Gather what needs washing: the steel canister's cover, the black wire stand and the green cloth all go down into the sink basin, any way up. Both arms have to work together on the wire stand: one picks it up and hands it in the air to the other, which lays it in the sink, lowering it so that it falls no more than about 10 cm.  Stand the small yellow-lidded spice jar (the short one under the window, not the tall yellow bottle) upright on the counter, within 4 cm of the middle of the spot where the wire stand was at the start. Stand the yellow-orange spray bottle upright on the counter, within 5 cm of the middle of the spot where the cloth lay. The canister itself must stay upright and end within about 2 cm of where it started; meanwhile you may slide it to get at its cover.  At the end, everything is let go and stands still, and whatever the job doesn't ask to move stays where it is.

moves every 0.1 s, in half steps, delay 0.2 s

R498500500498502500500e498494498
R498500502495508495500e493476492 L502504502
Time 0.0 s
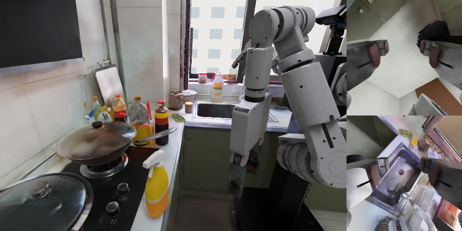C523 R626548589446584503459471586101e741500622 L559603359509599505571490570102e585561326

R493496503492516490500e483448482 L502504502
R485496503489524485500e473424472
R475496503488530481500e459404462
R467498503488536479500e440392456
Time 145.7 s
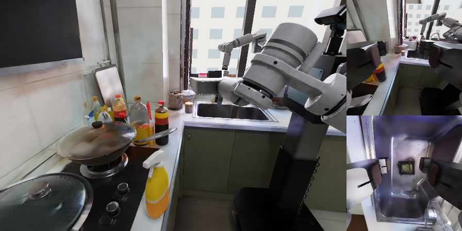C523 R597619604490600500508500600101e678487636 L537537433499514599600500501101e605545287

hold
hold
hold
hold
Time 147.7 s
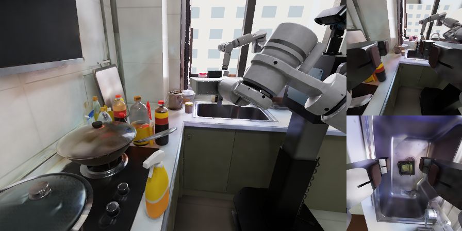C523 R597619604490600500508500600101e678487636 L537537433499514599600500501101e605545287

hold
hold
R498500502e500500500
R491496504504504501500e491492494
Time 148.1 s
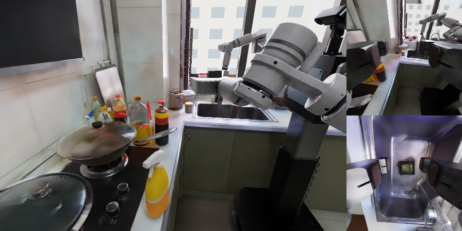C523 R597619604490600500508500600101e678487636 L537537433499514599600500501102e605545287

R484488507510510502500e477478483
R476482507514514503500e463468473
R468480507518516504500e450462465
R460476504519518506500e442458455
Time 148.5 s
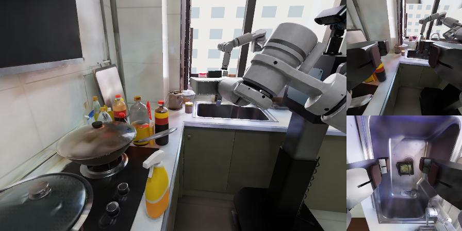C523 R596618606490599505515496599101e675484633 L537537433499514599600500501101e605545287

R454474496519520508500e438456448
R451472491520520511500e433458440
R450472483520518512500e432460436
R448474474517516514500e437464433
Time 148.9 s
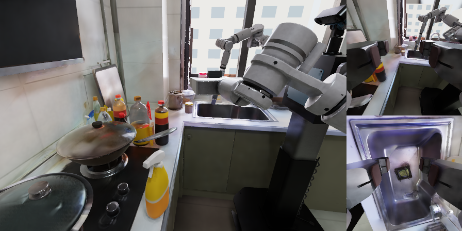C523 R587613606487597520531485594101e664476624 L537537433499514599600500501101e605545287

R449478471515514514500e439470432
R454482465513512515500e445474435
R459484464511510515500e455480441
R468488467508508512500e464486449
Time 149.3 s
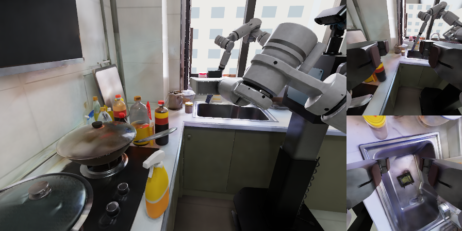C523 R577608601480592534545478586101e652469611 L537537433499514599600500501102e605545287

R475492474504504509500e474490462
R487496485503502505500e484494478
R495498493e492498490
hold
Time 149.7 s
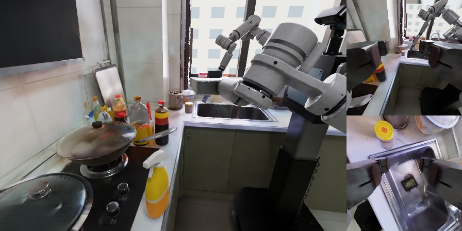C523 R570605595475588539552478583101e645466602 L537537433499514599600500501101e605545287

hold
hold
hold
hold
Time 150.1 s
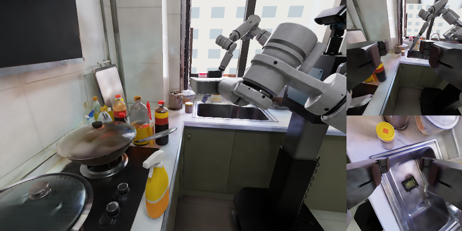C523 R570605594474588540552478582101e645466601 L537537433499514599600500501101e605545287

hold
hold
hold
hold
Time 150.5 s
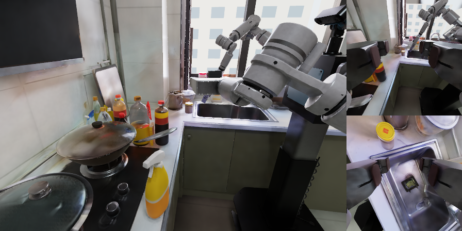C523 R570605594474588540552478582101e645466601 L537537433499514599600500501102e605545287

hold
R498502502e497500497
R493502503503504503500e488500487
R487504505507508508500e477500475
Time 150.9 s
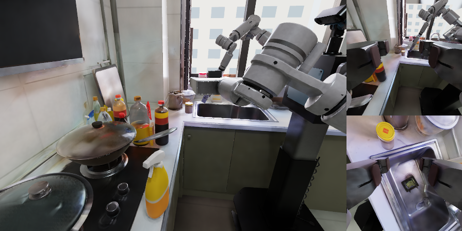C523 R570605594474588540552478582101e644466600 L537537433499514599600500501101e605545287

R481506504508510510500e469500463
R477508503510512512500e462500451
R469508499511514517500e455504441
R464508494510514519500e452506436
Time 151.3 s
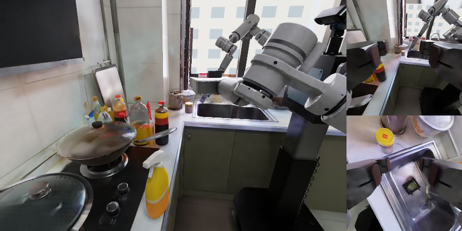C523 R567606595472584546559478578101e639466594 L537537433499514599600500501101e605545287

R462510486510510521500e452510430
R461510481509508524500e454512429
R461512473507508524500e457516427
R462514467504506521500e460518430
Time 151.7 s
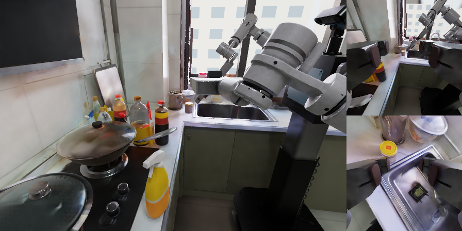C523 R558608593464576554570484569101e630467581 L537537433499514599600500501101e605545287

R463512465502504521500e469518436
R468510467500502520500e473516443
R475510466499500516500e480516453
R481510473500500510500e483514464
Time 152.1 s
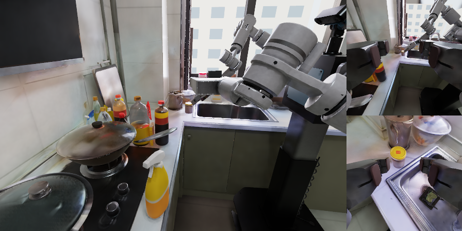C523 R551610587455568558576495565101e623470568 L537537433499514599600500501101e605545287

R489506483501500506500e489510475
R497502493e496504491
hold
hold
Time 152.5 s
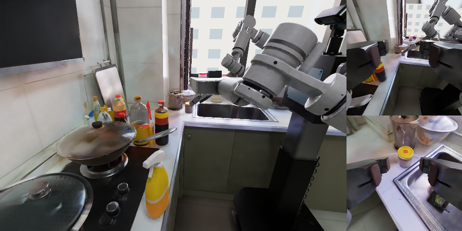C523 R547612582450565558576501565101e620472561 L537537433499514599600500501101e605545287

hold
hold
hold
hold
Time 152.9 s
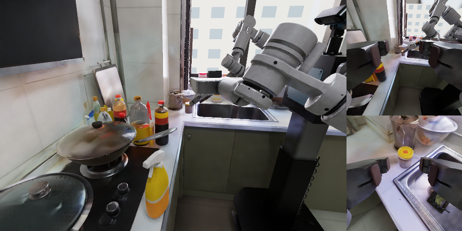C523 R547612582450565558576501565101e619472561 L537537433499514599600500501101e605545287

hold
hold
hold
hold
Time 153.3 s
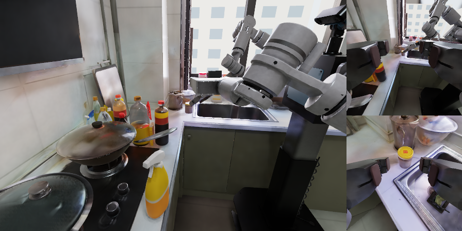C523 R547612582450565558576501565101e619472561 L537537433499514599600500501101e605545287

hold
hold
hold
hold
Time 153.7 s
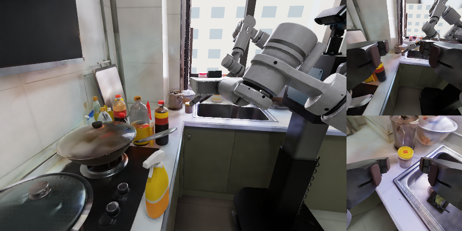C523 R547612582450565558576501565101e619472561 L537537433499514599600500501101e605545287

hold
hold
hold
hold
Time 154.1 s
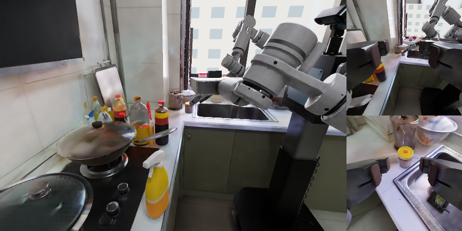C523 R547612582450565558576501565101e619472561 L537537433499514599600500501101e605545287

hold
hold
hold
hold
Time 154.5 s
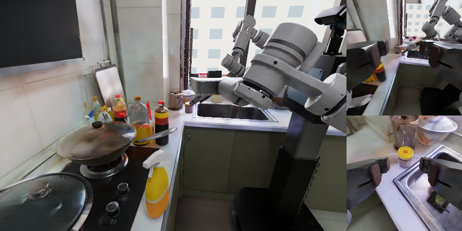C523 R547612582450565558576501565101e619472561 L537537433499514599600500501101e605545287

hold
hold
hold
hold
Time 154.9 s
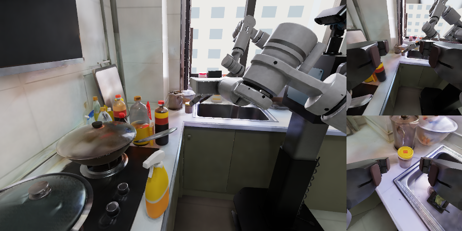C523 R547612582450565558576501565101e619472561 L537537433499514599600500501102e605545287

hold
hold
hold
hold
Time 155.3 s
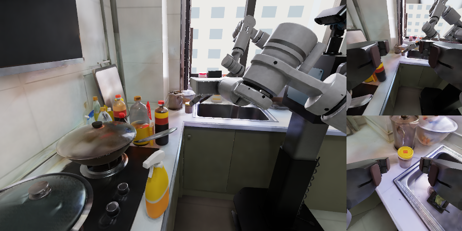C523 R547612582450565558576501565101e619472561 L537537433499514599600500501101e605545287

hold
hold
hold
hold
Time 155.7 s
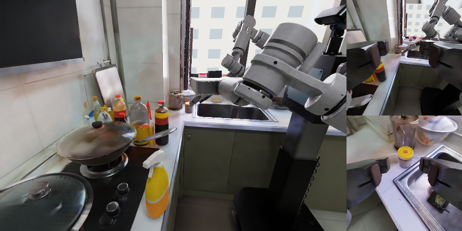C523 R547612582450565558576501565101e619472561 L537537433499514599600500501101e605545287

hold
hold
hold
hold
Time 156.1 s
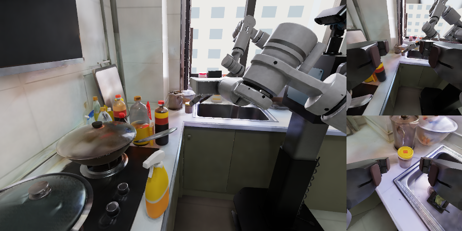C523 R547612582450565558576501565101e619472561 L537537433499514599600500501102e605545287

hold
hold
hold
hold
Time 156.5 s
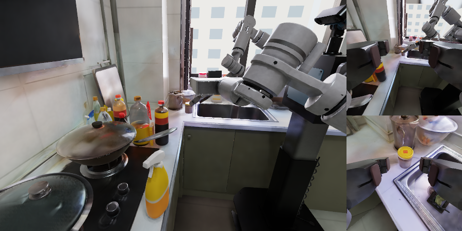C523 R547612582450565558576501565101e619472561 L537537433499514599600500501101e605545287

hold
hold
hold
hold
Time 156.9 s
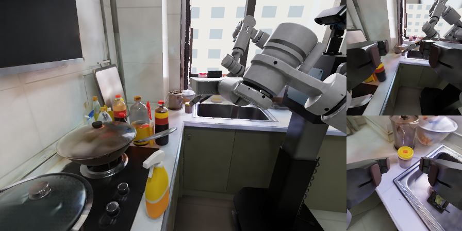C523 R547612582450565558576501565101e619472561 L537537433499514599600500501101e605545287

hold
hold
hold
hold
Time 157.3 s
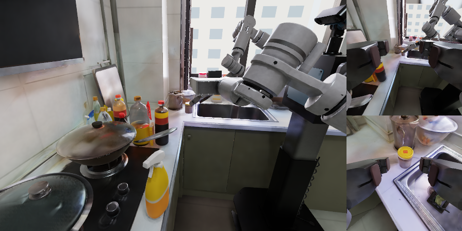C523 R547612582450565558576501565101e619472561 L537537433499514599600500501102e605545287

hold
hold
hold
hold
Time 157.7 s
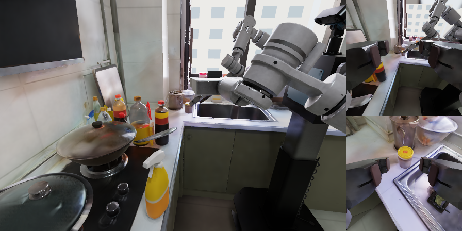C523 R547612582450565558576501565101e619472561 L537537433499514599600500501101e605545287

hold
hold
hold
hold
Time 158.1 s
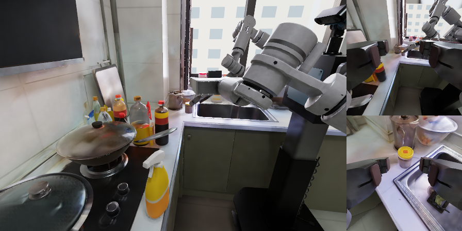C523 R547612582450565558576501565101e619472561 L537537433499514599600500501101e605545287

hold
hold
hold
hold
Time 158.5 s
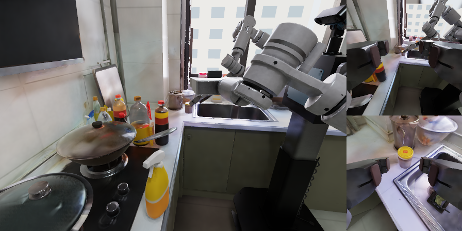C523 R547612582450565558576501565101e619472561 L537537433499514599600500501101e605545287

hold
hold
hold
hold
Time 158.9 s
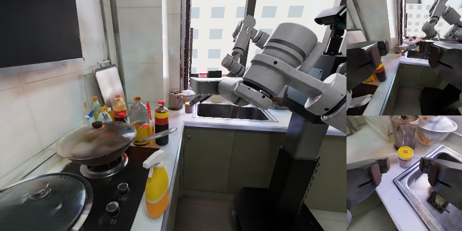C523 R547612582450565558576501565101e619472561 L537537433499514599600500501101e605545287

hold
R492508508
R488516516
R488518518
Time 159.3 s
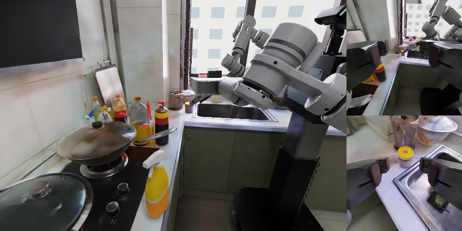C523 R547612582450565558576501565101e619473561 L537537433499514599600500501101e605545287

R488518518
R488518518
R488518518
R488520518
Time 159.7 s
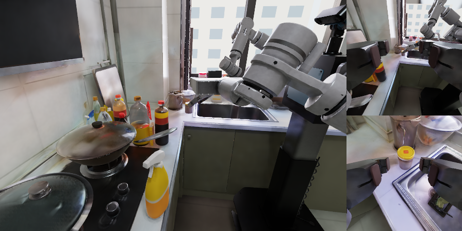C523 R544615585450565558576500566101e617475562 L537537433499514599600500501101e605545287

R488520518
R488518518
R488518518
R488518518
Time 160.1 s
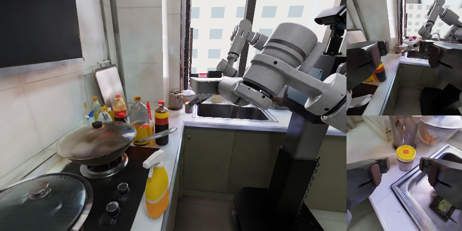C523 R541619589450565558576500566101e615478563 L537537433499514599600500501101e605545287

R486518519
R488518520498502500500
R488518518
R488518518
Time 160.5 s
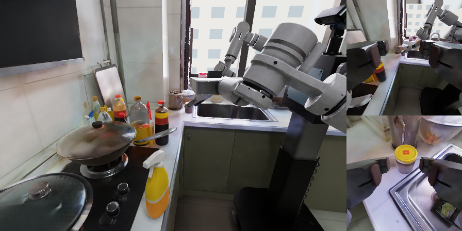C523 R538623592450565557576501565101e613481565 L537537433499514599600500501101e605545287

R488518518
R494512511500500500460
R499504504500500500460
R500500500500500500478
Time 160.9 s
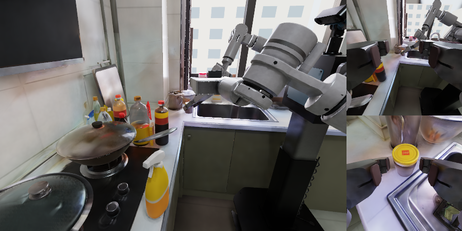C523 R536626596450565557576501565086e611483567 L537537433499514599600500501101e605545287

R500500500500500500487
hold
R500500500500500500506
R500500500500500500505
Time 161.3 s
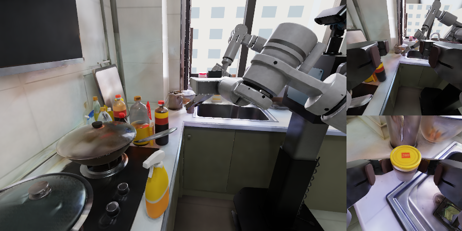C523 R536627596450565557576501565043e611484567 L537537433499514599600500501101e605545287

R500500500500500500505
R500500500500500500505
R500500500500500500505
R500500502500500500505
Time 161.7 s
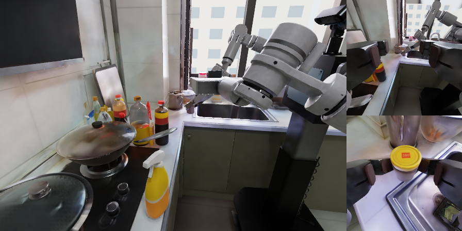C523 R536628596451566557576501565043e611484567 L537537433499514599600500501101e605545287

R500500500500500500505
R500500500500500500505
R500500500500500500505
R500500500500500500505
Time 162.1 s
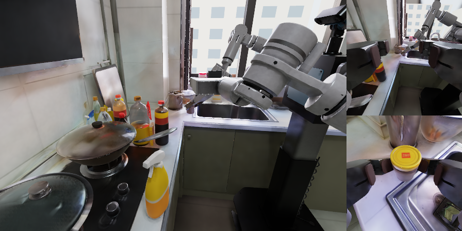C523 R536628596451566557576501565043e611484567 L537537433499514599600500501101e605545287

R500500500500500500505
R500500500500500500505
R500500500500500500505
R500500500500500500505
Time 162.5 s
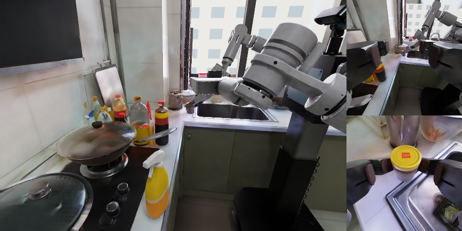C523 R536628596451566557576501565043e611484567 L537537433499514599600500501101e605545287

R500500500500500500505
R500500500500500500505
R500500500500500500505
R500500500500500500505
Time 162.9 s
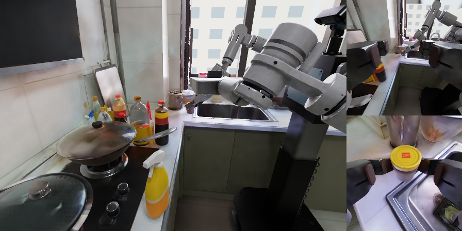C523 R536628596451566557576501565043e611484567 L537537433499514599600500501102e605545287

R500500500500500500505
R500500500500500500505
R500500500500500500505
R500500500500500500505
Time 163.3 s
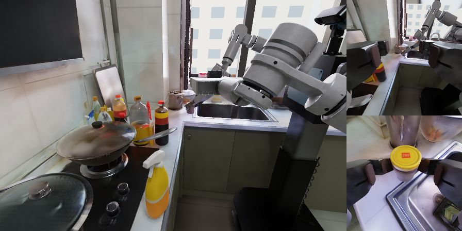C523 R536628596451566557576501565043e611484567 L537537433499514599600500501101e605545287

R500500500500500500505
R500500500500500500505
R500500500500500500505
R500500500500500500505
